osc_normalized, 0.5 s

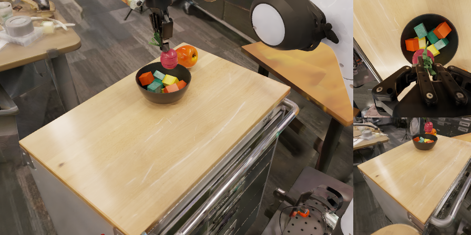R 651 -123 170, -21 9 -97, 87 -44 -23, 15. Camera 56 544 686, 48 -58 -66, -77 -64 0

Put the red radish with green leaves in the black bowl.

[0.032, 0.033, -0.056, -0.001, 0.004, 0.000, 1.00]
